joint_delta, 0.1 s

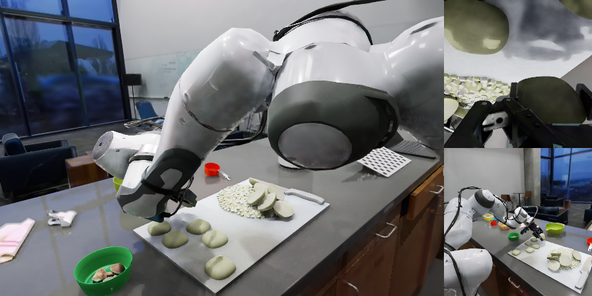R joints 55 52 -46 -87 -12 123 102, 699 99 61, 18 -69 -70, 96 28 -3, 67. Camera 51 507 429, 73 -64 -26, -67 -74 -4

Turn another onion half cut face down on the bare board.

R532577467535459488560481
